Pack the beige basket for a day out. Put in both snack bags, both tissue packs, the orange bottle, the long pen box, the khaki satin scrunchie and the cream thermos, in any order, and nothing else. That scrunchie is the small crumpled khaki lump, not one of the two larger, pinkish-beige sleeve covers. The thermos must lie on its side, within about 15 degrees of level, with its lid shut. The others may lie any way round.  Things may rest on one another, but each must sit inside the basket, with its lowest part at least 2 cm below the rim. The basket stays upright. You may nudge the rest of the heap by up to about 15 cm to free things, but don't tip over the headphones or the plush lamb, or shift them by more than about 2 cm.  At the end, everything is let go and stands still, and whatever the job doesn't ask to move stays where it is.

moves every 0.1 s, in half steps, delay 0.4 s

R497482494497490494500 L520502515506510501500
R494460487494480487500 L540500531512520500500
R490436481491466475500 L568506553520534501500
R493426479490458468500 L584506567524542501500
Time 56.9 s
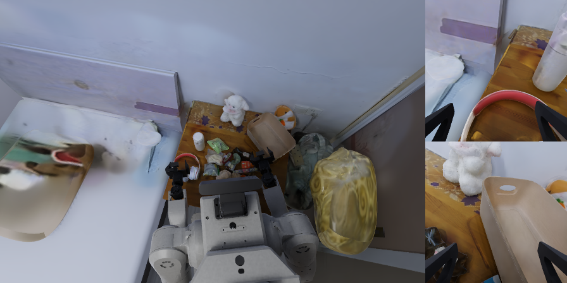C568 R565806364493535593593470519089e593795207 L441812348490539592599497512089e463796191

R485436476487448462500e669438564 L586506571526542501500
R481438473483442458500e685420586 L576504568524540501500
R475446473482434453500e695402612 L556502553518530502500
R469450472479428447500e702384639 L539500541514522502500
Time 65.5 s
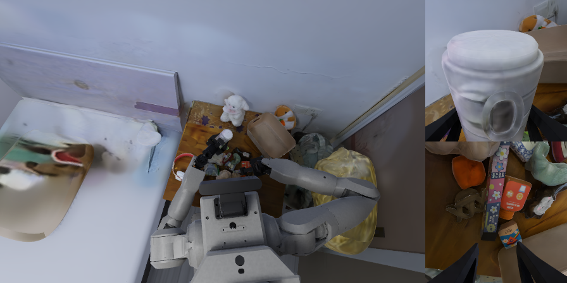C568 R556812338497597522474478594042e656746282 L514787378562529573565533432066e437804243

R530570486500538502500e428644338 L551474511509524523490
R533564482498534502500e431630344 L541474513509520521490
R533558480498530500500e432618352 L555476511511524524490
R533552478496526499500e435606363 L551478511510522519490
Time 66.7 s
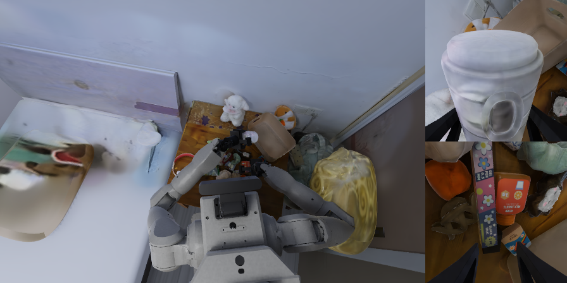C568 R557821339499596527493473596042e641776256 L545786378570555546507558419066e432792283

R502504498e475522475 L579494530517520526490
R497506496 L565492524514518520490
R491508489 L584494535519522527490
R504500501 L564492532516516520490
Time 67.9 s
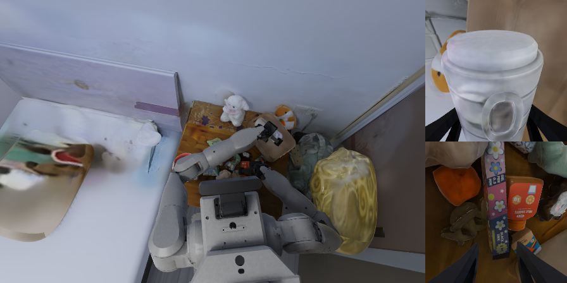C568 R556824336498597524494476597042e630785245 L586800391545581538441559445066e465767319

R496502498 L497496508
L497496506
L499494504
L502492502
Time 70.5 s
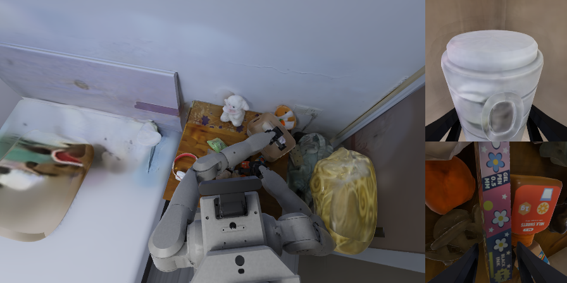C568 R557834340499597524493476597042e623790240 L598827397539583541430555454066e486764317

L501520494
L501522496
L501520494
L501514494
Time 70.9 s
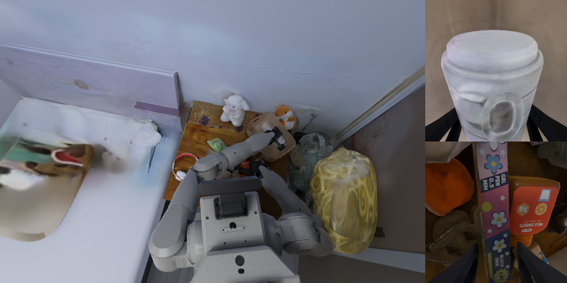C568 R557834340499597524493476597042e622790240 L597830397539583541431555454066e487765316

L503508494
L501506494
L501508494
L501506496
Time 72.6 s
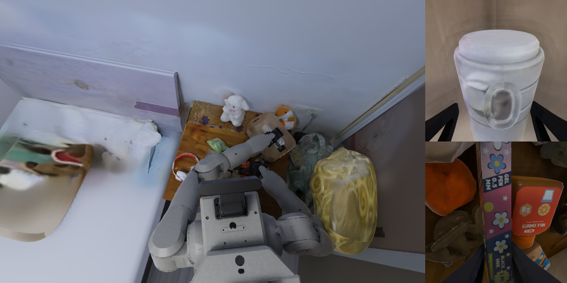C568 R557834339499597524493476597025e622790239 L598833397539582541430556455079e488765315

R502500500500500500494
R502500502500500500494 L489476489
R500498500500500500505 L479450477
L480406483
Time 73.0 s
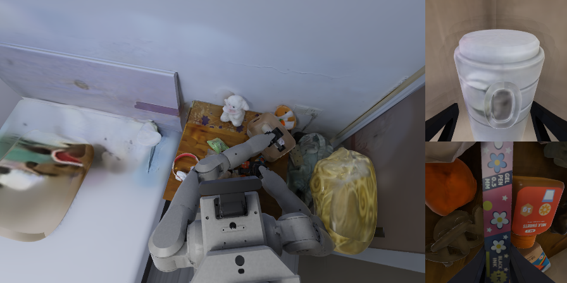C568 R557834339499597524493476597022e622790239 L598832397539582541430556455079e487765316

L478382499
L471364506504496497500
L465360506507496495500
R501482496 L423402502507492493500
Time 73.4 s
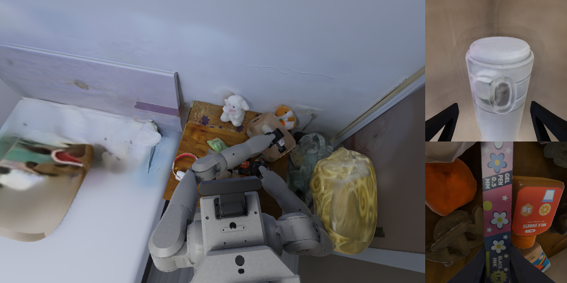C568 R557834339499597524493476597022e622790239 L597826393539583540430555455079e483765317

R501462492 L378444507509486493500
R502440488506500501500 L352488505509484493500e357522486
R503458494e507494491 L377512502504486497500e385524481
R504458488504500501500 L383512499505488495500e391526472
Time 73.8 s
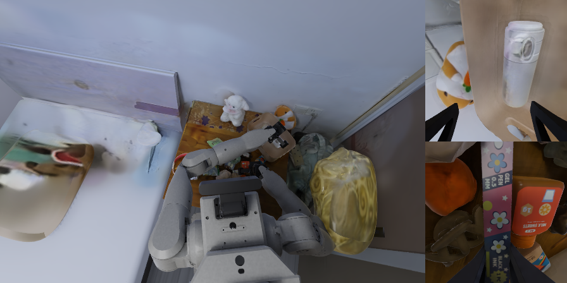C568 R557834339499597523493477597022e623790239 L591797392541580544433559456079e468761323

R502478488 L420506498505492495500
R500452486506502503500 L418502494507490493500
R501464492 L439504492505492495500
R505446489506502501500 L415506487505490495500
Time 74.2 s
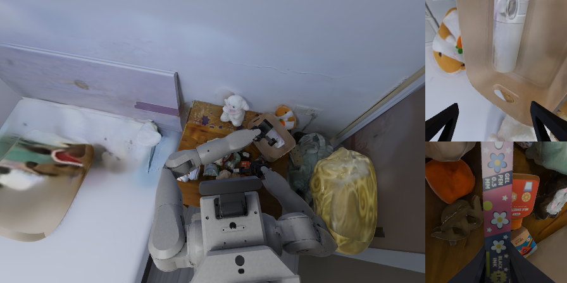C568 R558824338499596527493473596022e625789239 L571796393539577550438562452079e451762323

R503468490 L428510495502492496500
R514446504510508501500 L411506489505490495500
R513464506510508501500 L433506489504492497500
R519448508512510504500e496502483 L415506483507490495500
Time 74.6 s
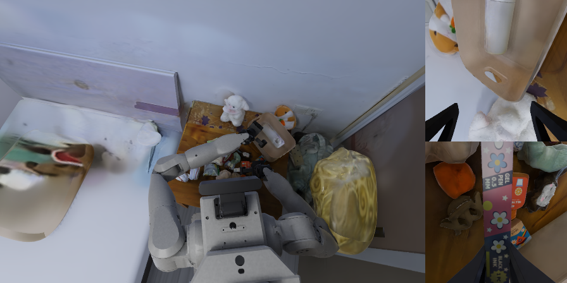C568 R557817336497596529495471595022e626788238 L557795392540573555444567451079e436765318

R510468499506506503500e488506484 L435508488504492497500
R524464519512516502500 L414508481505490495500
R511482511508512503500 L434508483502492496500
R529472526512518504500 L414506477505490495500
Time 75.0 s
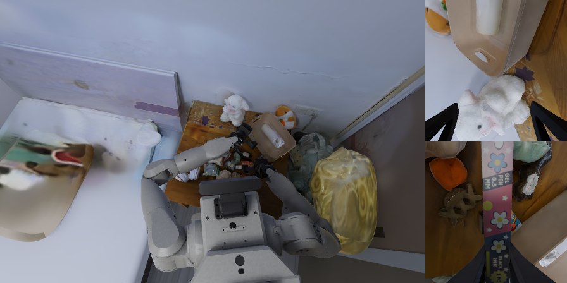C568 R560808337498594535500465594022e627786238 L543795390539570560449571451079e423767311

R518480516508512503500e468520486 L434508481504494497500
R532480534512520502500e449530487 L415508473507490495500
R514494520506514503500 L434508479504492497500
R528490534509522505500 L417510471505490495500
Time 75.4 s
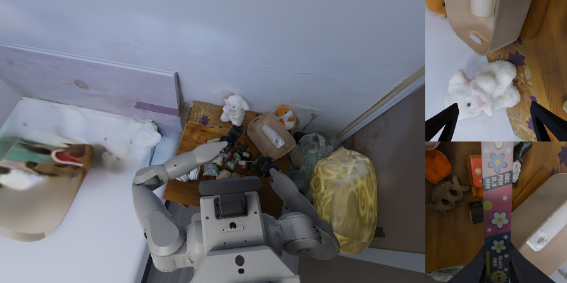C568 R565802340500591541508459591022e625788236 L530795387538566564455574450079e412768304

R525490527506516503500e454524498 L439510474502494496500e455506444
R540494547508522501500e434536508 L408508464505490495500e436500419
R537506559510528503500 L385514451505486493500
R549510573508536501500 L361514438507484491500
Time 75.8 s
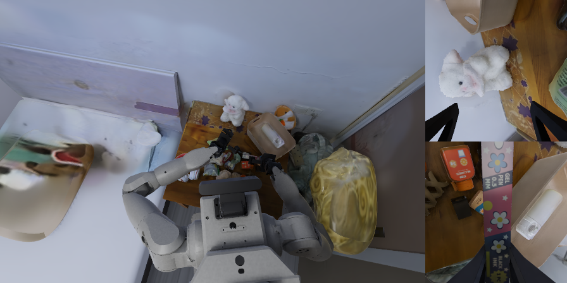C568 R569798345504589546519454587022e618792235 L516796383537562569460578451079e400768294

R561506578506538499500e420536554 L341520433507480493500e395462362
R560502580504536497500e405538564 L335518433507480493500e398448354
R556508584504540499500e394538571 L332516426507480491500e400434350
R546516582500538500500 L327518421507480491500e402414348
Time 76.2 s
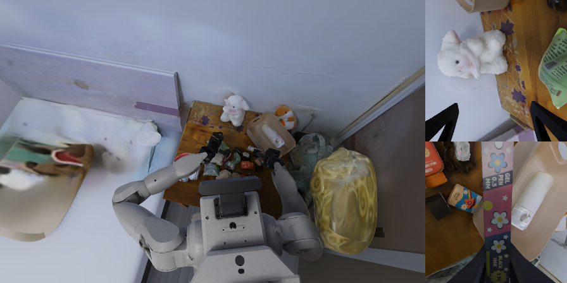C568 R577799355512586550533449580022e608797237 L501795378535557574467582453079e389767281

R550510581502536498500 L317518418509480489500e404394349
R557502578505534495500e421510581 L317516418509480491500e411378358
R553502573505532495500e400510576 L317516416509480491500e418366371
R536510565504528497500e390508571 L340514423507482493500e433372393
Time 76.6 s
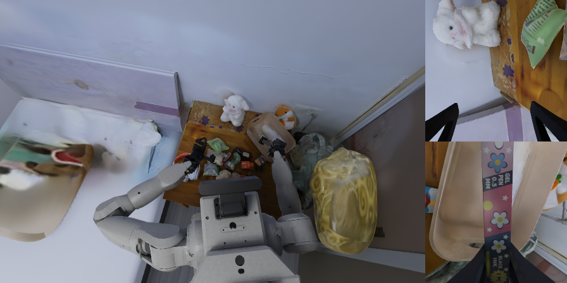C568 R591801371529584545553446566022e594802250 L475796369530550581478586455079e373759259

R520514561504524501500 L364514432507486495500e446384416
R518506547504518501500 L408512450502490496500e465416445
R523498537506516499500e432494544 L447510469e481450471
R520494521504510499500e438496526 L486506486
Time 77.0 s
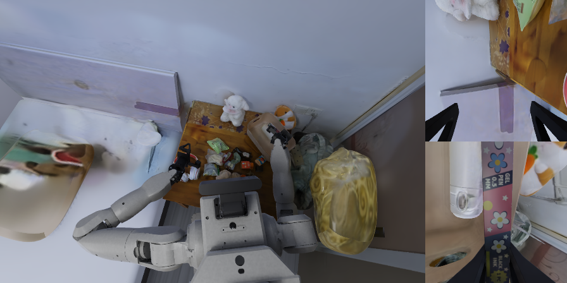C568 R603801382542581541561441553022e584804262 L456797362526545586486590458079e364748244

R495500511e452498514 L506498499
R475506507 L506498501
R492504503
R506498501
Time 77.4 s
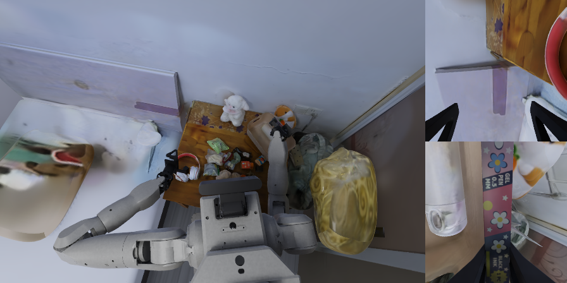C568 R610802390549579537566439543022e573804271 L441799354521543588490590458079e358735235

hold
hold
hold
R500522502
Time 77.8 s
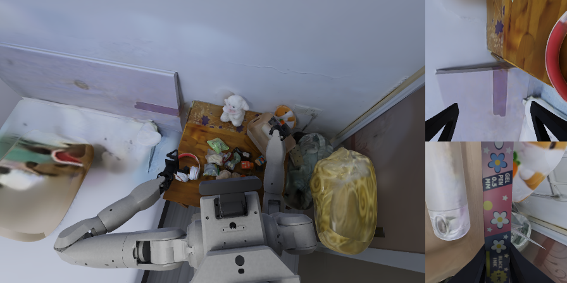C568 R607803391547580537568440543022e567803273 L442799354522543588490590458079e358735235

R500544500
R496558498e440502484
R497556492e429500487
R487550494e433500489
R478536497
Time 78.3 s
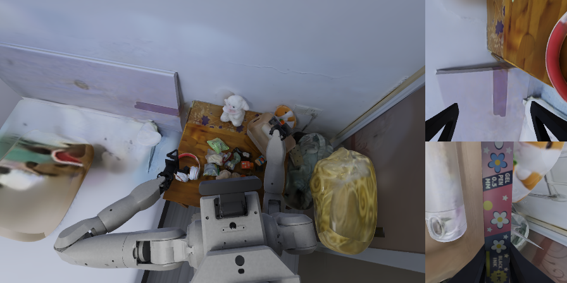C568 R608804392548579538567439542022e567803273 L442798354522543588490590458079e358735235

R490530497
R504520497
R502522496e483500494
R499524496e481500493
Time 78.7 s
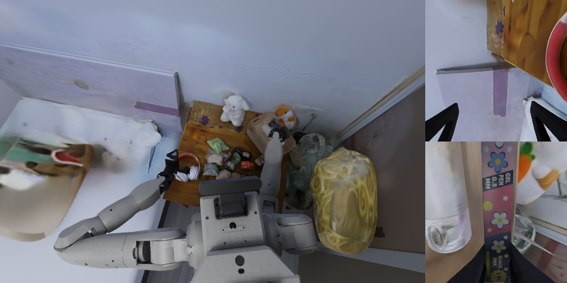C568 R606814392547580538568440543022e559804271 L442798354522543588490590458079e358735235

R497520496
R492516499
R496518498
R497518496
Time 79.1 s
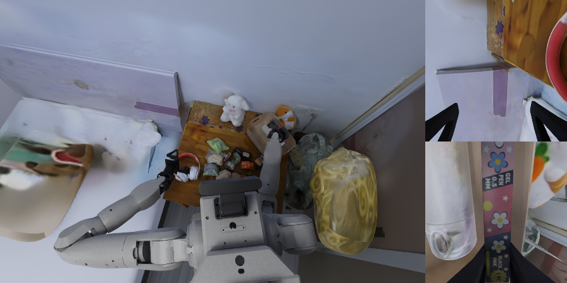C568 R609815392548579538567439542022e557804271 L442798354522543588490590458079e358735235

R497514496
R497508496
R496504498
R496504498
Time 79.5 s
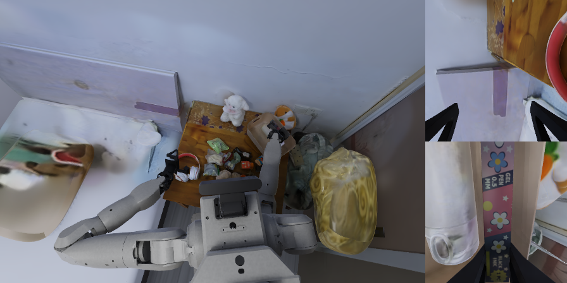C568 R608818392548579538567439542022e556803270 L442798354522543588490590458079e358735235

R499504496
R498504498
hold
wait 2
R500500500500500500514
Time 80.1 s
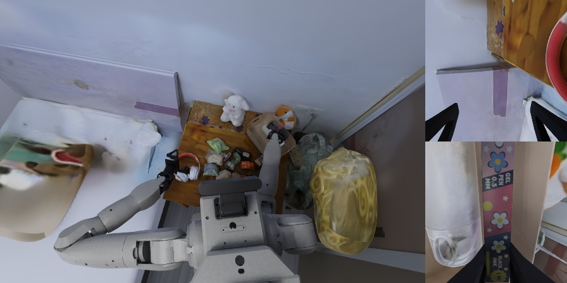C568 R608819392548579538567439543022e555804270 L442798354522543588490590458079e358735235

R500500500500500500509
R500500498500500500506
hold
hold
hold
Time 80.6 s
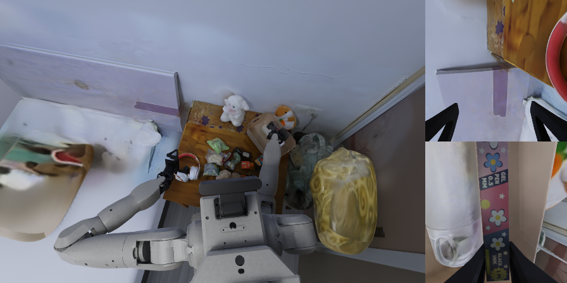C568 R608819392548579538567439543028e555804270 L442798354522543588490590458079e358735235

R487476490
R473450478
R457410470498492498500
R449388469496484498500
R448414465493464495500
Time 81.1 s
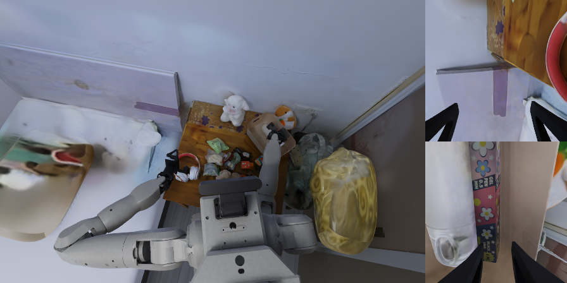C568 R607819391547580537567440543031e555804269 L442798354522543588490590458079e358735235

R445454459489448495500
R446494449485440494500
R453508446485442492500
R452508451489442493500e571508434
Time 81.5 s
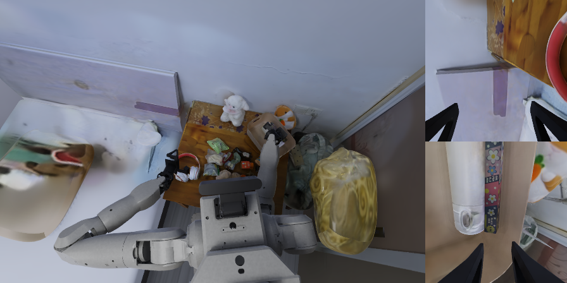C568 R598803386544581539563441550031e555804267 L442798354522543588490590458079e358735235

R450504453491440493500e570504438
R454504452493440491500
R454504452495442489500
R448506453498440488500
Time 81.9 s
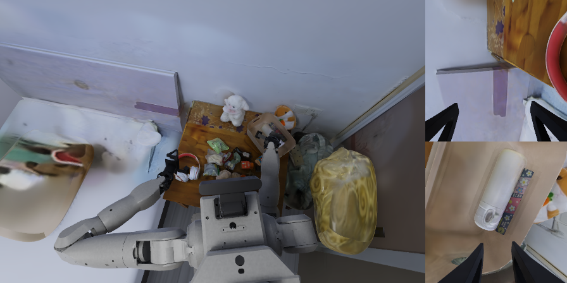C568 R583801376526584548531446578031e564806255 L442798354522543588490590458079e358735235

R446506453498440488500
R452506451498442486500
R452504453498442484500
R448504453498442484500e594478476
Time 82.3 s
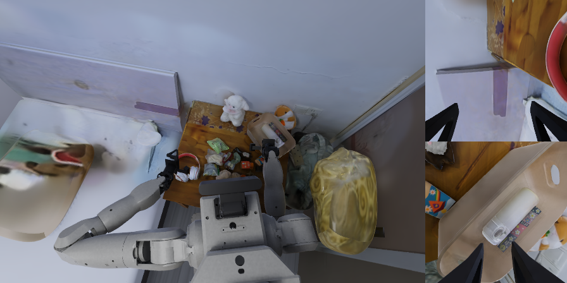C568 R571802368509585552493448585031e576806244 L442798354522543588490590458079e358735235

R446504453498442482500e597474486
R444506447497440477500
R443506442495440477500
R437506438491442477500
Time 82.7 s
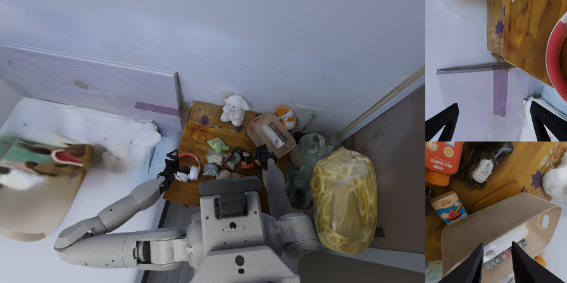C568 R561803360496585552460451578031e587804237 L442798354522543588490590458079e358735235

R432506433489442474500e567478543
R421504425481440473500e556482570
R419500421478440471500
R416498419473448474500
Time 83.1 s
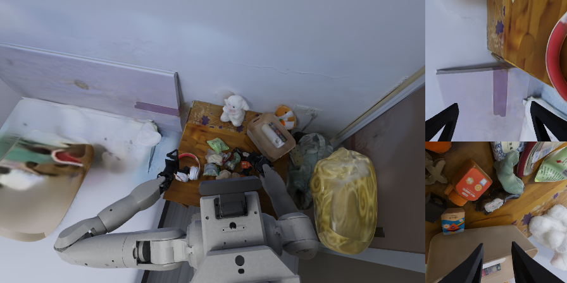C568 R547805346487589543423464552031e603799238 L442798354522543588490590458079e358735235

R402498413466456482500e619386785
R407508393459460477500e609358830
R403518363450456467500e567346859
R385544330442456466500e524358846
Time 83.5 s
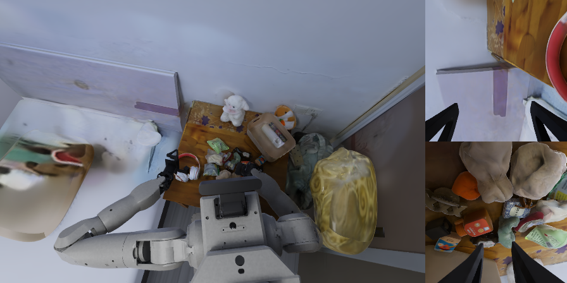C568 R532808330489596525405482526031e610797247 L442798354522543588490590458079e358735235

R378568307438456464500e483380818
R397584315444462463500e477386793
R413600326450466461500e470392768
R439594347459472460500e474398737
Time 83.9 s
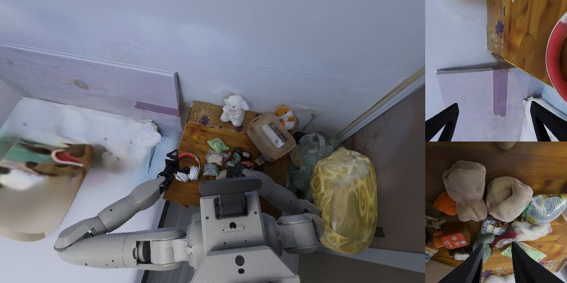C568 R518806323484598516403482513031e614793267 L442798354522543588490590458079e358735235

R464586372465478461500e478406705
R483576397472482464500e482414675
R498564421480486467500e485424645
R507552444485490472500e489436616
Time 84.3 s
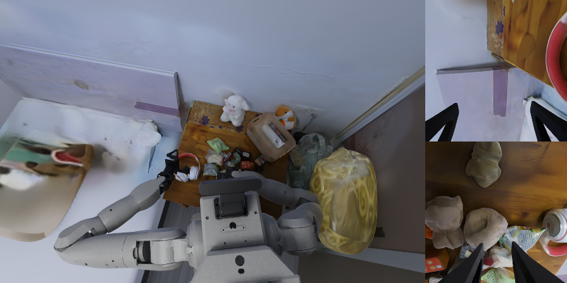C568 R506808313484599504402484506031e613790281 L442798354522543588490590458079e358735235

R512538467491494479500e493450586
R511522489498498486500e497464558
R507504509503500494500
R500494516
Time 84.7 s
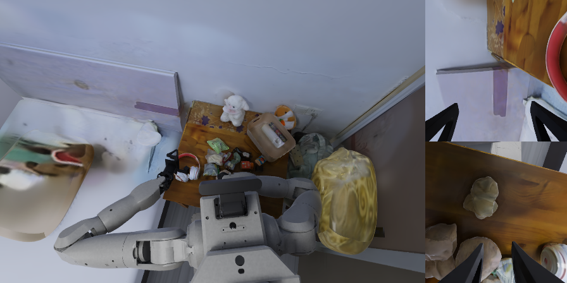C568 R502815302493599492400493500031e611784295 L442798354522543588490590458079e358735235

R501498506
R501500504
R501500504
hold
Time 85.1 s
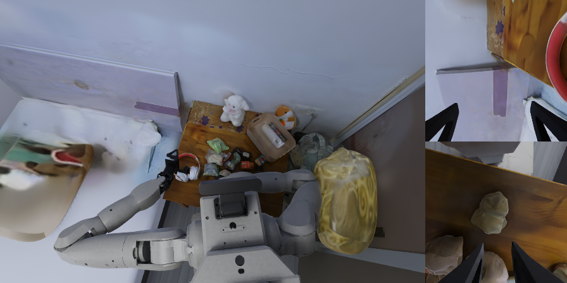C568 R503819298500599489400500499031e611779304 L442798354522543588490590458079e358735235

R502498500500510500540
R504500499500520500540
R507500495500528500539e516478518
R512502487498532500519e521470523
R517500494500534498508
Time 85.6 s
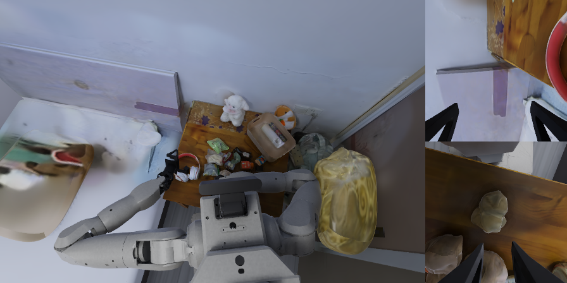C568 R503819299500599489400500501043e611778305 L442798354522543588490590458079e358735235

R511498507504534501500
R509528493500522500500e513486506
R504554482498514500500e509488507
R507560491499506496500
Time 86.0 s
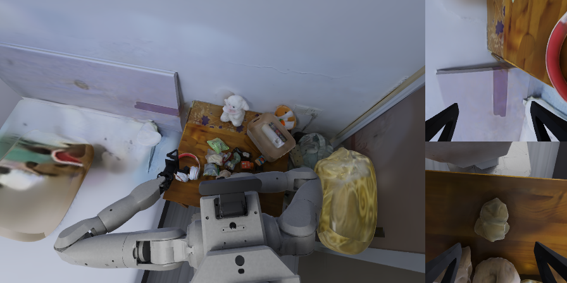C568 R504819296498599488402501519081e613776306 L442798354522543588490590458079e358735235

R501550510
R500544500
R501528492e500498502
R501522490e499498504
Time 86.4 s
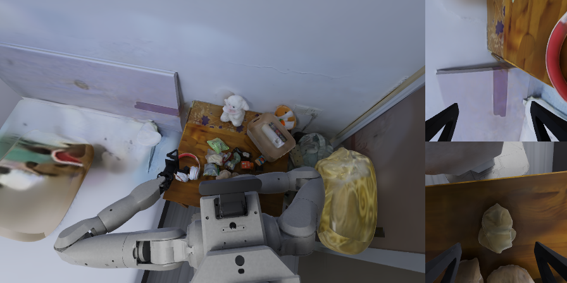C568 R505825294496599489405500533081e615774306 L442798354522543588490590458079e358735235

R500520498
R498520504
R500520500
R501518496
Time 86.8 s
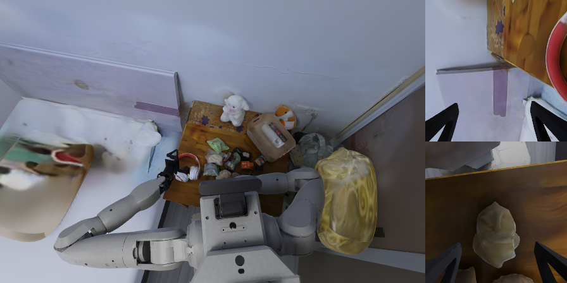C568 R506833295497599490406501534081e616775305 L442798354522543588490590458079e358735235

R501518492
R499518492
R499518494
R499512496
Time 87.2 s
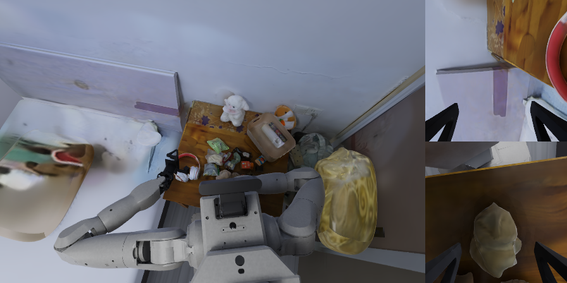C568 R506836296497600491406500535081e615775305 L442798354522543588490590458079e358735235

R501506496
R501502496
R501502496
R501502496
